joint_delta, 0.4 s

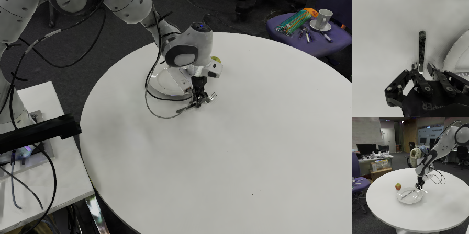R joints -6 44 -3 -100 1 145 -7, 651 -95 17, 0 -1 -100, 3 100 -1, 35. Camera 171 -817 852, 32 60 -73, 88 -47 0

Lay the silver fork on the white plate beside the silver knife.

R493507505514506494482488
